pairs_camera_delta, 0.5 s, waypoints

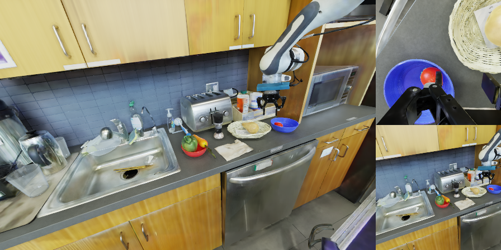R 470 -65 788, 14 93 33, -81 -8 58, 56. Camera 451, -12 -90 -43

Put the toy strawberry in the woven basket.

position x=+57 y=-17 z=+6 rotation rx=+0.1 ry=+34.9 rz=+17.1 grip=+1
